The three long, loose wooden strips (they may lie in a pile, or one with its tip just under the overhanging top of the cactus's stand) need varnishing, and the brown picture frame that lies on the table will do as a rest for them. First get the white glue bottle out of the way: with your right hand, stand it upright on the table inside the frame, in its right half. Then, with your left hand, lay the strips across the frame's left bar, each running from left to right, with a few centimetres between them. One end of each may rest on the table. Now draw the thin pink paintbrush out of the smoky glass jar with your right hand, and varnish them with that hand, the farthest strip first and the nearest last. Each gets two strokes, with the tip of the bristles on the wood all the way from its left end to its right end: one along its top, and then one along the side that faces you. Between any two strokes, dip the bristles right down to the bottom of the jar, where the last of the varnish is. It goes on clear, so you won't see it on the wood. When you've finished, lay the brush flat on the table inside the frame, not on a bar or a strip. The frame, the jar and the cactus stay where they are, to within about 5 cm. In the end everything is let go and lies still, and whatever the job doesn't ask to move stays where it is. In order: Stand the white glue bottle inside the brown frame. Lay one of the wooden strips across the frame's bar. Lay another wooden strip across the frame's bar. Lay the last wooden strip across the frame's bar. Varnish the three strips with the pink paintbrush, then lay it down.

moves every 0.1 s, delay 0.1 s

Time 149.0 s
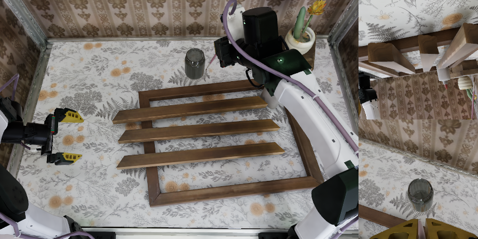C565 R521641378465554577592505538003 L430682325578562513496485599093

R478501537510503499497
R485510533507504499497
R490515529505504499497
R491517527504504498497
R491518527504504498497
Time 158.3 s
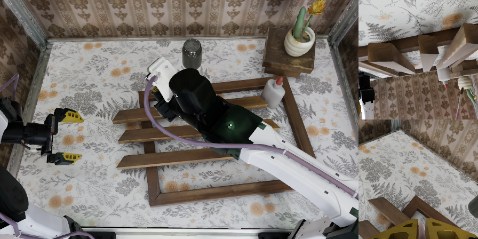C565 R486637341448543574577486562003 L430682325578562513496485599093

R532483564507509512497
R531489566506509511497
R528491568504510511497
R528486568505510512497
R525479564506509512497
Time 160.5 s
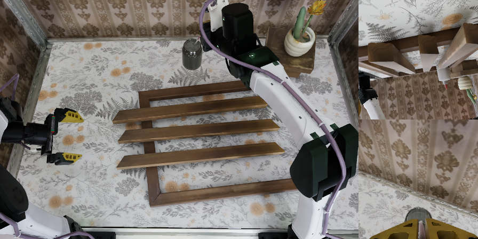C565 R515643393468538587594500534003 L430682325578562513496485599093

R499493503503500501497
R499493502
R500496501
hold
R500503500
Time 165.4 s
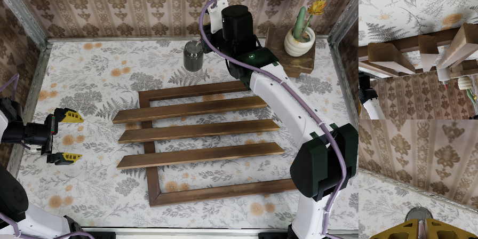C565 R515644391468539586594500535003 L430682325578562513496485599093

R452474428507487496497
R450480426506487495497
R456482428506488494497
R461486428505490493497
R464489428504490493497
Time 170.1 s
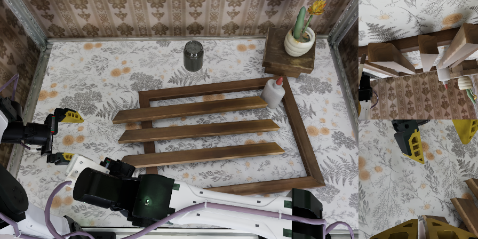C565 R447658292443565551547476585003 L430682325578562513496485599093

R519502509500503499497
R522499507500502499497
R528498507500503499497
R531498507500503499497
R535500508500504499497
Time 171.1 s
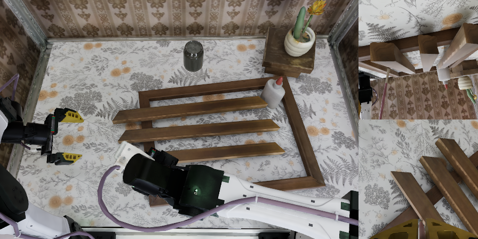C565 R473660299452568555555474580003 L430682325578562513496485599093

R541505508500505499497
R542506509500506499497
R542506508501506499497
R541505508501506499497
R526504506501504499497
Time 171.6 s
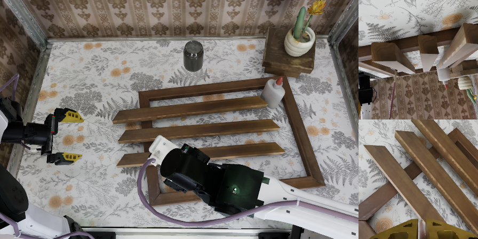C565 R492661302457569559561474575003 L430682325578562513496485599093

R527504506501505499497
R530506506501505499497
R526507506500505499497
R529503506501506500497
R531504506501506500497
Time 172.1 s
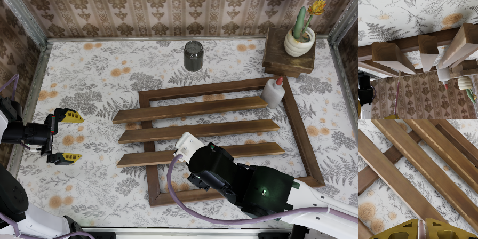C565 R505662304461568562567475570003 L430682325578562513496485599093

R527506506501505499497
R529504506502506500497
R531505506502507500497
R526506505501506500497
R529504506502507500497
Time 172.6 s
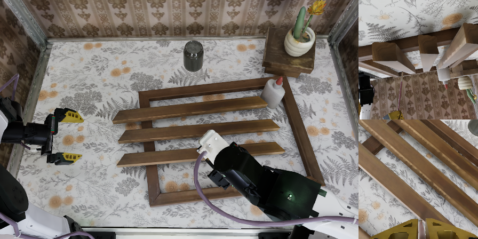C565 R518663305466566567574476562003 L430682325578562513496485599093

R532505506502508500497
R527506506502507500497
R530505506502508500497
R532505506502510500497
R526506506501508499497
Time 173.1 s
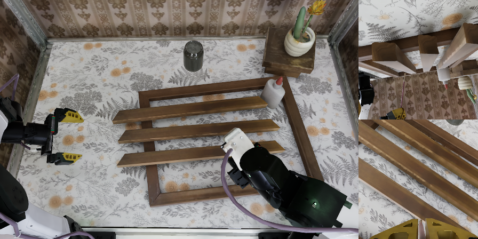C565 R531664307471563572582477552003 L430682325578562513496485599093

R528505506502509499497
R531506507501510500497
R539508510501514499497
R540506512501515499497
R536506514499515498497
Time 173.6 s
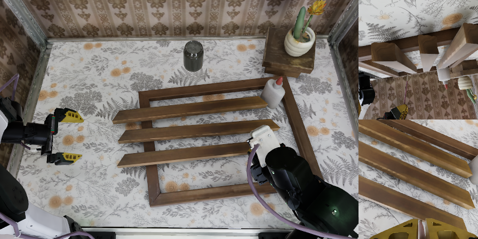C565 R546664310484560578591479535003 L430682325578562513496485599093

R534507515498515497497
R530507516497513497497
R526507517496512496497
R522505516495510496497
R518503515494509496497
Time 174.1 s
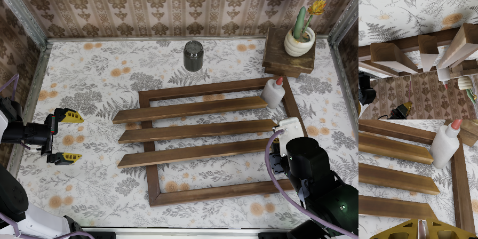C565 R563666315506561579597478510003 L430682325578562513496485599093

R513494510494506496497
R510484505495503497497
R506475501497501498497
R504473499499500498497
R499478500500499499497
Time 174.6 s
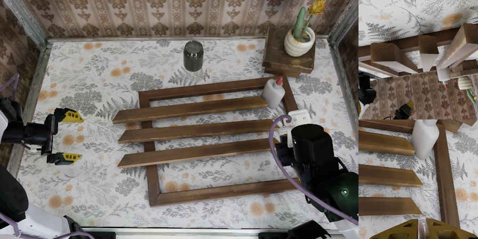C565 R568664317514565574597476503003 L430682325578562513496485599093

R498483503
R498489503
R498491504
R497494505
R497495505
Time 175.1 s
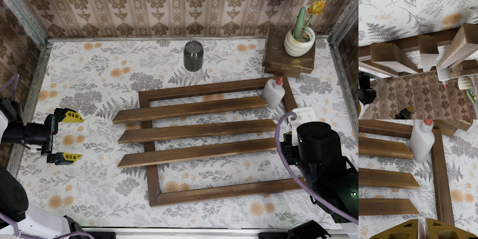C565 R568659316514565575597476503003 L430682325578562513496485599093

R497494505
R497493505
R497494505
R498498503
hold
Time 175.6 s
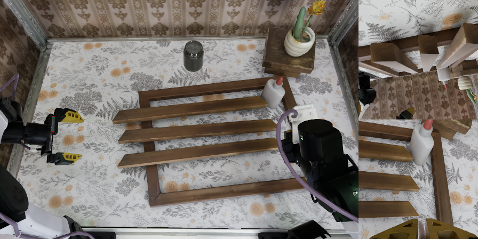C565 R568658317513565575597476503003 L430682325578562513496485599093

hold
hold
hold
hold
R500500493490511510497
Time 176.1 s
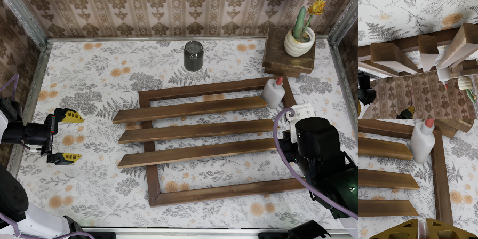C565 R568659317514566574597475504003 L430682325578562513496485599093

R499502485479523520497
R496500485475529526497
R494509485473530528497
R493516482472529527497
R491514481473528527497
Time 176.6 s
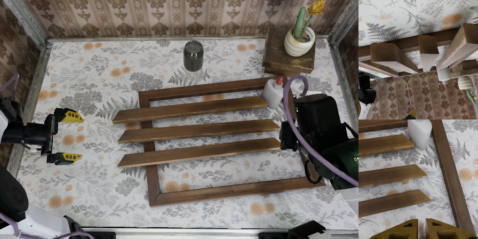C565 R567655318515581557598494484003 L430682325578562513496485599093

R488514483474528528497
R487518484474528528497
R485523483473528528497
R484525484473528528497
R482526485474528528497
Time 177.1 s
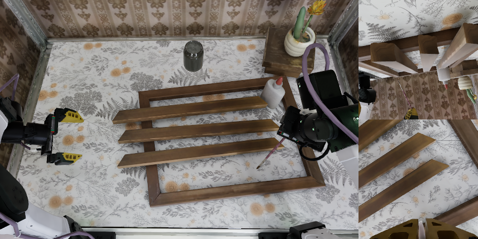C565 R566659317503595531586513451003 L430682325578562513496485599093

R481528486474528528497
R479530486474528529497
R478534485473528529497
R477540483472528529497
R477542484472528529497
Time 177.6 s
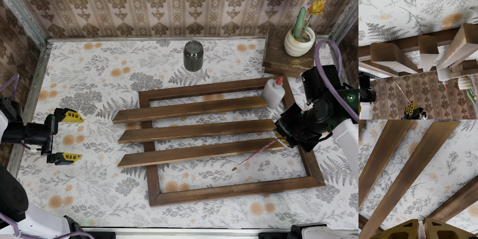C565 R562670315478597507557519420003 L430682325578562513496485599093

R476543488473528530497
R476543490474528530497
R477544490476526528497
R478544490478525527497
R483543490483519520497
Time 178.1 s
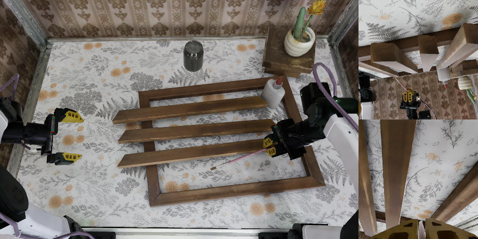C565 R558686313454589495528509405003 L430682325578562513496485599093

R488542490486513515497
R491537491490508510497
R492534491491506508497
R492528489492505507497
R492524487491505507497
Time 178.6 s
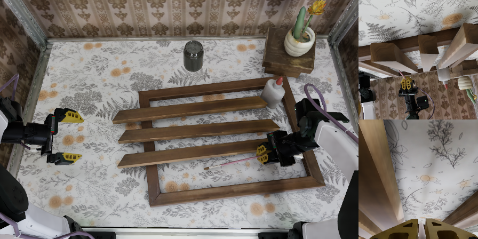C565 R557701312445583493517503402003 L430682325578562513496485599093

R492520485491504507497
R492517484491504507497
R492513482490504507497
R494511481489504505497
R495510481489504505497
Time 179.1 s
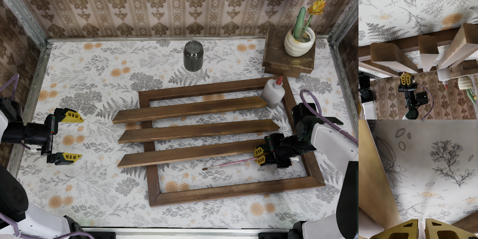C565 R556706312443582493516504401003 L430682325578562513496485599093

R495509481489503504497
R496509481489503504497
R496509481489503504497
R496509481489503504497
R497507483491503503497
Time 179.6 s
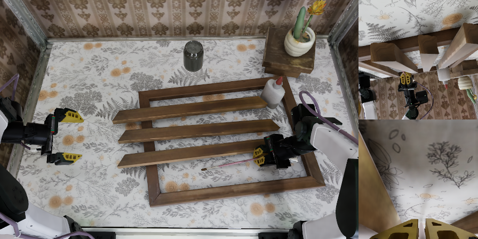C565 R555707311441581492515501401003 L430682325578562513496485599093

R498504487494502501497
R499501492496501500497
R500500495
R501500497
R501500497
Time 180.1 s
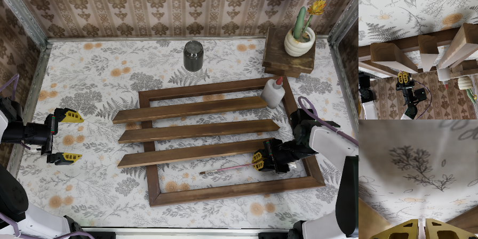C565 R555709308439579489513496401003 L430682325578562513496485599093

R501500497
R501500497
R500500498
hold
hold
hold
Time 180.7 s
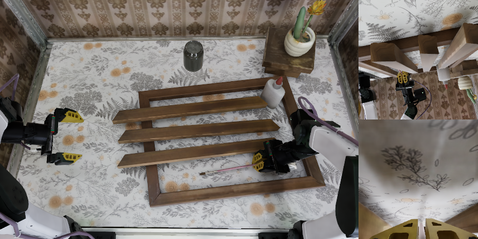C565 R555709308439579488513495401003 L430682325578562513496485599093

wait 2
R500500500501500500514
R501500500501500500511
R500499501501500500508
R498498501
R498498501
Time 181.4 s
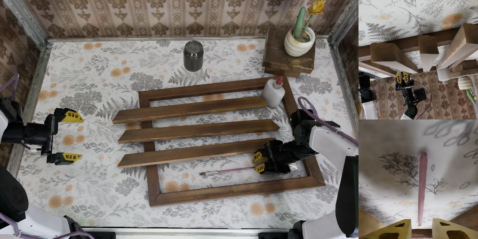C565 R555709307441580487513494401014 L430682325578562513496485599093

R498498501
R500471493496500502500
R501445484492499502500
R509423487494497503540
R518415491498496503540
R525423493499496502527
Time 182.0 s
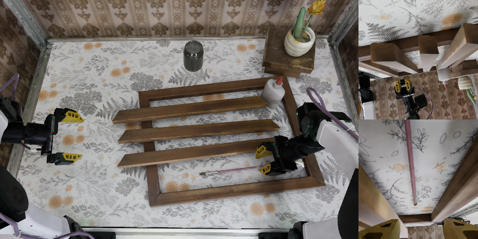C565 R557695306440579485513491401043 L430682325578562513496485599093

R527432492498497502507
R523451498501498500500
R517467503503499500500
R508484501
R504492500
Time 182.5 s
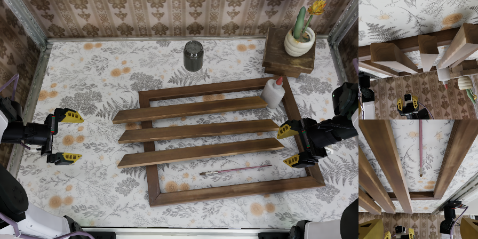C565 R566674309439579489511495401059 L430682325578562513496485599093

R503496501
R503497502
R503497503
R503497503
R503497502
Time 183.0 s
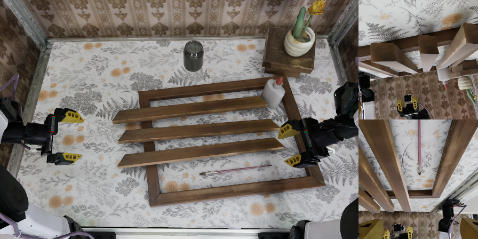C565 R567674309439579488512495401059 L430682325578562513496485599093

R502498500
R500499499
R499499498
R499499497
R499499497
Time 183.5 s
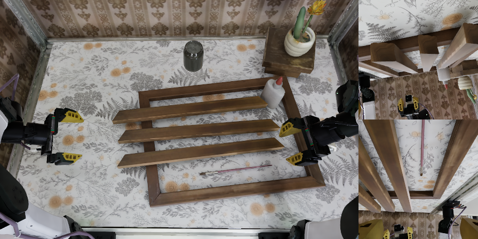C565 R567673310440579489513496401059 L430682325578562513496485599093

R499499497
R499499497
R499499497
R499499497
R499499497
